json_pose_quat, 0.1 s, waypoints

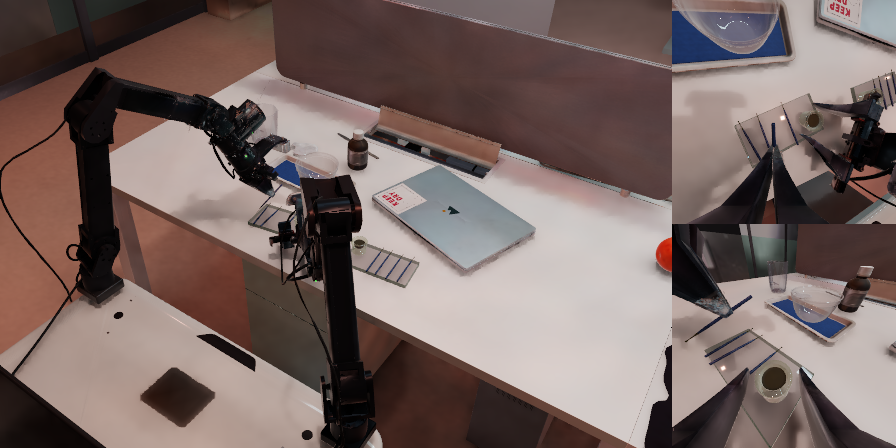R 386 75 32, 63 73 -27, 76 -65 0, 55. L 379 157 84, 34 -33 -88, -27 -93 24, 3. Camera -508 -617 940, 65 43 -63, 56 -83 0
{"right": {"position": [0.386, 0.075, 0.032], "rotation": [0.251, -0.723, -0.334, -0.550], "gripper": 0.055}, "left": {"position": [0.379, 0.157, 0.084], "rotation": [0.148, 0.964, -0.110, 0.194], "gripper": 0.003}}

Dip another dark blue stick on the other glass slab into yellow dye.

{"right": {"position": [0.385, 0.074, 0.029], "rotation": [0.249, -0.728, -0.330, -0.547], "gripper": 0.026}, "left": {"position": [0.383, 0.142, 0.104], "rotation": [0.230, 0.881, -0.257, 0.325], "gripper": 0.000}}
